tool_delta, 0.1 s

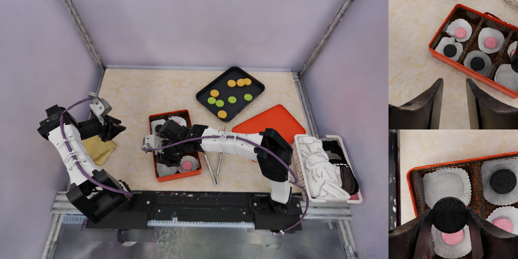R -98 829 309, -60 80 -6, -6 3 100, 45. L -264 680 390, 70 38 60, 65 1 -76, 29. Camera 932, 1 88 48, 100 -1 0

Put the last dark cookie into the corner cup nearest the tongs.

R504501508499501499490 L500500500500500500501
